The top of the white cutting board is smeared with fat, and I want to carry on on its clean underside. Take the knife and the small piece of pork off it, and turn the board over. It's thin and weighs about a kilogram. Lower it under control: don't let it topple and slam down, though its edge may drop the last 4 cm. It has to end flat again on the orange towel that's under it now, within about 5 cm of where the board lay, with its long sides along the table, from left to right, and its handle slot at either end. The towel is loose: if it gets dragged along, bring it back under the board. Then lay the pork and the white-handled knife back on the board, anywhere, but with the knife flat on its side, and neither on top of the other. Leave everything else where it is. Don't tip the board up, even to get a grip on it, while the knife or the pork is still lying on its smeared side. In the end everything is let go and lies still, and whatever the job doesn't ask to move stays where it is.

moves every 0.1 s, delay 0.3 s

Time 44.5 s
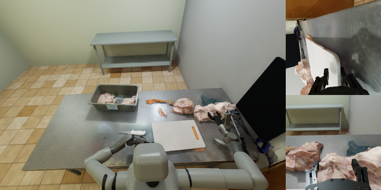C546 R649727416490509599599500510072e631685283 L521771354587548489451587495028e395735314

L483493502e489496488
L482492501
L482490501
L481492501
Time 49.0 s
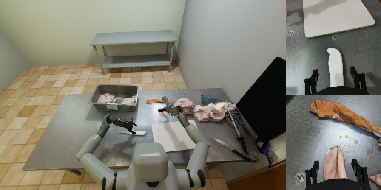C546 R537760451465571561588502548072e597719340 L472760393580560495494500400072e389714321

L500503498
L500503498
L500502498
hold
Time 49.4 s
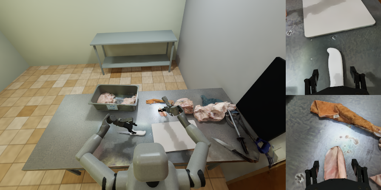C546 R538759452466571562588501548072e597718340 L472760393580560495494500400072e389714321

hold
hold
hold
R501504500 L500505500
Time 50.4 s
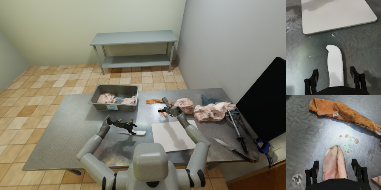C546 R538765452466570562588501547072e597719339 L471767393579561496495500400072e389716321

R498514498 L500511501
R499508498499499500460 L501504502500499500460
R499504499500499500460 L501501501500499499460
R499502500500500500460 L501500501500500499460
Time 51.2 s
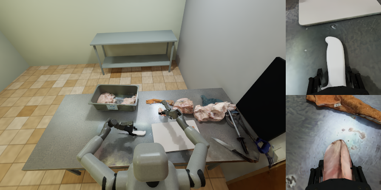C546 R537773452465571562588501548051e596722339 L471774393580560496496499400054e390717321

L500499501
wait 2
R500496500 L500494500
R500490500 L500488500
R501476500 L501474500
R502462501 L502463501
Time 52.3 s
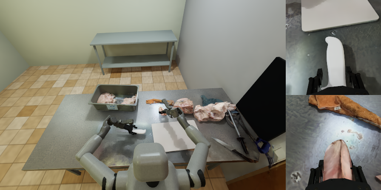C546 R539763449465571561588501548051e601719336 L473764393579561497497498400054e389714322

R549499454500497500490 L569497480
R548500452500497500490 L570499480500500499490
R549500452501498500490 L570500479
R549501452501497500490 L570500478499500499490
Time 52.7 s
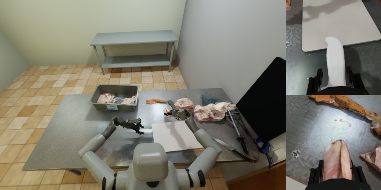C546 R554759435463571560585501552051e615714323 L496760389579561499499500400054e394716326

R549501451500497499490 L570499479
R550502451500498499490 L570499479500500499490e548526518
R541508458499498499490 L570499480e553528514
R535514466 L570499480499499499490
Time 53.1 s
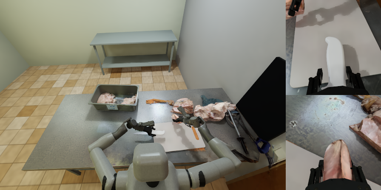C546 R575759416460570559583501556051e627704303 L523761383579561501501499400054e408722335

R518520482 L569499482
R507525493 L569499481499499499490
R500520499 L559505483
R499514500 L550511484
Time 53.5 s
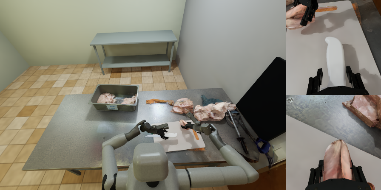C546 R588764403459571557582501557051e631694290 L551761377579561503503500400054e428730341

R500506502501499500522 L527520493
R500502502501499500522 L510525496
R500499501500500501519 L499523500
R499500501500500501505 L499516499
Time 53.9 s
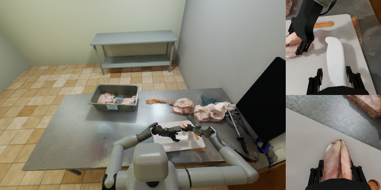C546 R588770402459571557582501558053e631695290 L571764372580560503503500400054e444733342

L499508500500499500520
L499504500500499500520
L499501499500500500517
hold
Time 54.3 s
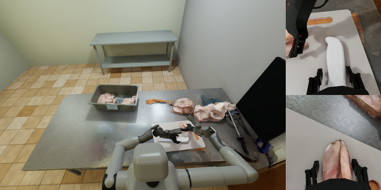C546 R588770403459571557582501558072e631695290 L571771373579561503504500400055e446735341

hold
hold
hold
hold
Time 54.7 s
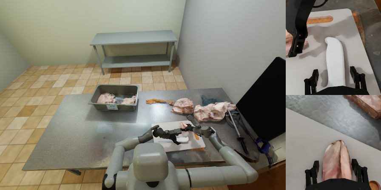C546 R588770403459571557582501558072e631695290 L571771372579561503504500400071e446735341

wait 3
R500495500 L500493500
R500490500 L500486500
R500479500 L498470501
R501469500 L495459502
R505461501 L480458503
R510458502 L465463503
R513462502 L460470504
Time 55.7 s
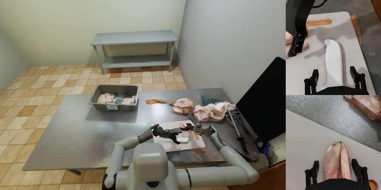C546 R588764402458571556582502558072e631693289 L570763372579561502504499400071e443734342

R515467502 L463473503
R511481501 L479484502e478489502
R505492502 L493493502e490492502
R501498500
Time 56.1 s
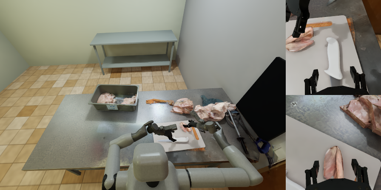C546 R592750402458571556581502558072e631690286 L555751371579561502504499400071e434730343

R501498500
hold
hold
hold
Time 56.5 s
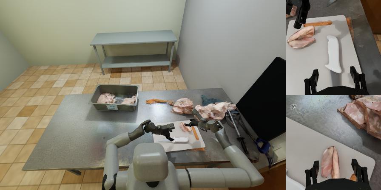C546 R593748403458571557582501558072e631689286 L554749371579561503504499400071e430728343

hold
hold
hold
hold
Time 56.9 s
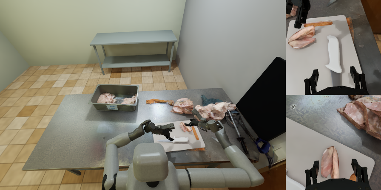C546 R593748403458571557582501558072e631689286 L554749372579561503504500400071e430728344

hold
hold
hold
hold
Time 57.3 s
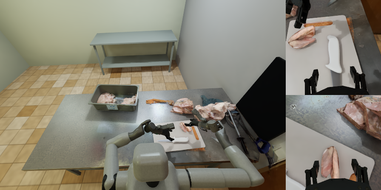C546 R593748403459571557582501558072e631689286 L554749372579561503504500400071e430728344

hold
hold
hold
hold
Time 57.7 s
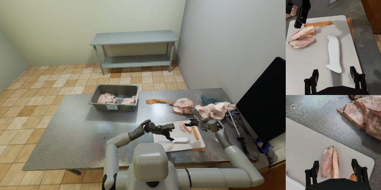C546 R593748403459571557582501558072e631689286 L554749372579561503504500400071e430728344

done
